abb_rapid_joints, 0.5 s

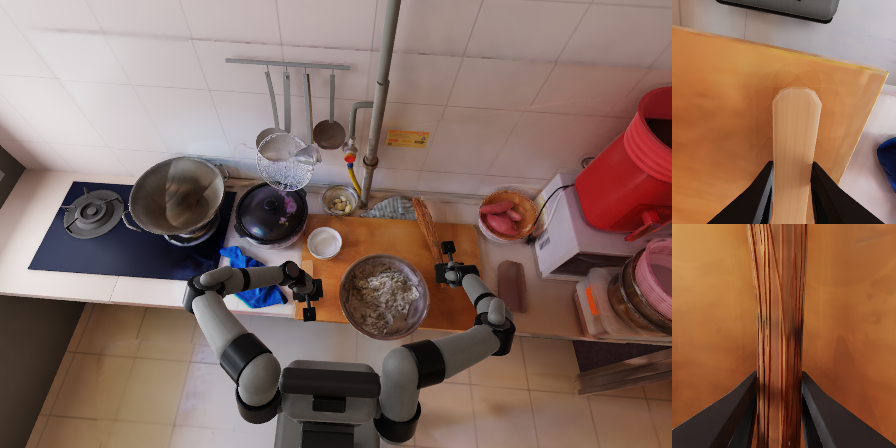R joints -57 57 -80 -70 84 25 -5, 463 -388 69, 42 7 -91, 14 -99 -2, 28. L joints -69 38 -97 -96 -36 -17 -49, 343 94 55, 0 0 -100, -16 99 0, 24. Camera -82 -4 1343, 49 1 -87, 5 -100 2
T_ROB_R: MoveAbsJ [-57.4,57.4,-80.0,-70.2,83.6,25.0,-4.8], vmax, fine, tool0;
T_ROB_R: g_MoveTo 28.4;
T_ROB_L: MoveAbsJ [-69.4,37.8,-97.4,-95.8,-36.3,-17.2,-49.0], vmax, fine, tool0;
T_ROB_L: g_MoveTo 24.3;

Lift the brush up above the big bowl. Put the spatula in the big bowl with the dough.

T_ROB_R: MoveAbsJ [-57.6,57.5,-80.4,-70.4,83.9,25.4,-4.2], vmax, fine, tool0;
T_ROB_R: g_MoveTo 0.0;
T_ROB_L: MoveAbsJ [-71.0,39.8,-98.0,-98.2,-35.6,-16.8,-49.2], vmax, fine, tool0;
T_ROB_L: g_MoveTo 0.0;
